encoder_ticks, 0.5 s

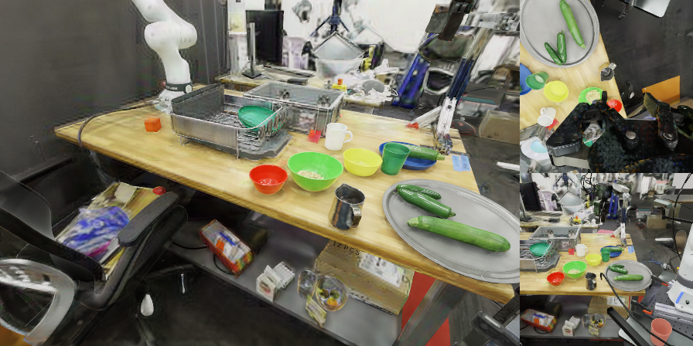R joints 8 -19 -3 -134 11 117 -16, 449 75 421, 0 19 -98, -26 95 18, 59. Camera 186 519 444, 74 -39 -55, -45 -89 2
2136,1826,2014,520,2170,3374,1863,59

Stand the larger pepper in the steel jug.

2113,1852,1993,435,2141,3480,1818,59
